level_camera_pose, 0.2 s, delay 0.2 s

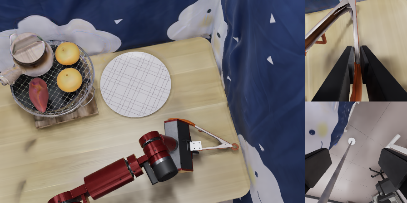R 457 1053 269, 0 100 -1, 75 0 66, 78. L 129 1195 275, 50 86 10, 7 8 -99, 9. Camera 1259, 0 94 35, 100 0 0
R614763317500600499575500566078 L532799319550586510507508401009

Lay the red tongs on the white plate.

L503794354543582538550514415004
